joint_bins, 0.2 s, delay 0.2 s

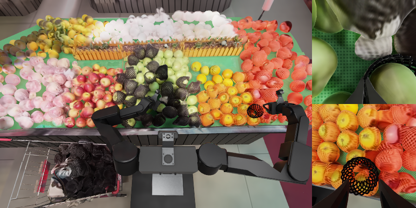R joints -76 99 70 -75 -99 35 62, 331 -628 183, 59 16 -79, 20 -98 -5, 41. L joints 60 -34 -75 115 64 38 -63, 437 54 15, 42 -38 -82, -62 -79 5, 1. Camera -136 45 1121, 46 1 -89, 0 -100 -1

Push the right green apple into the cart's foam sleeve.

128 129 128 127 128 128 127 102 129 128 127 128 129 129 129 0
